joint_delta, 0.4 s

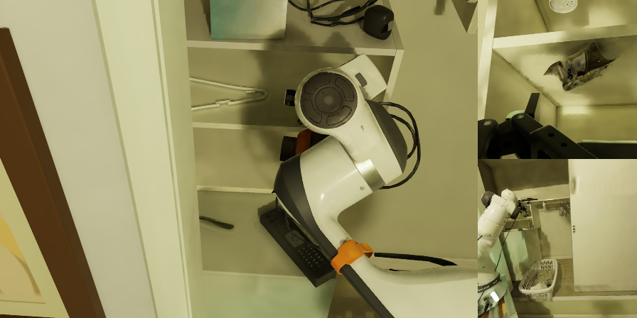R joints -11 33 93 -73 -68 115 44, 555 -515 1074, 45 -66 -61, 84 54 3, 87. Camera 126 136 1658, 52 -51 -69, -70 -72 1

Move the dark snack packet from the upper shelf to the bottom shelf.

R510497493515516479476501
